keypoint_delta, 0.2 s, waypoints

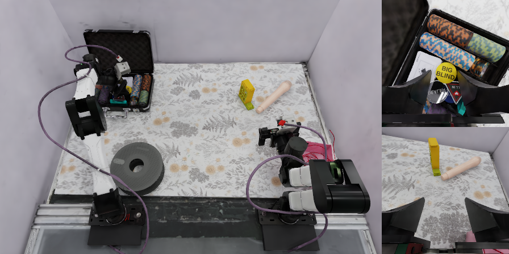R 312 848 501, -11 15 98, 99 -9 13, 91. L -325 893 757, 65 64 40, 43 13 -89, 61. Camera 943, -1 86 51, 100 2 0

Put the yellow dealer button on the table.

R500500500 L500507500502501496498500504
